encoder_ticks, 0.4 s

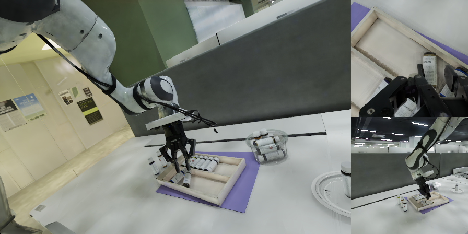R joints 3 48 4 -92 -11 111 -11, 546 29 61, -48 -19 -86, -37 93 0, 31. Camera 160 -340 374, 75 61 -24, 51 -78 -38
2082,2590,2095,1002,1928,3307,1925,31

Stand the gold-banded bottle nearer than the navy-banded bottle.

2084,2626,2094,1020,1929,3331,1927,31
